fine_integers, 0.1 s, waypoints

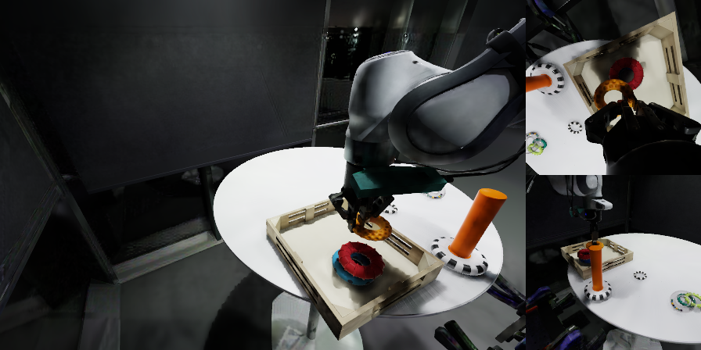R 505 191 101, -4 -1 -100, 47 88 -3, 15. Camera 285 553 445, 77 -42 -48, -50 -87 -4
50461,19113,10087,-7606,-30115,265,1503

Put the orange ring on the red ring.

50155,22410,10607,-8167,-30134,-32,43
